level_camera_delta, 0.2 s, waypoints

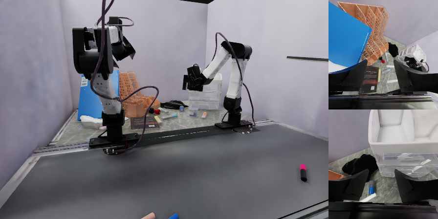R 204 140 1197, 15 13 98, 98 7 -16, 87. L -221 -40 937, -14 28 95, 81 -52 28, 87. Camera 307, 0 24 97, 100 0 0

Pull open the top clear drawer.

R516497501503508499500 L500500500
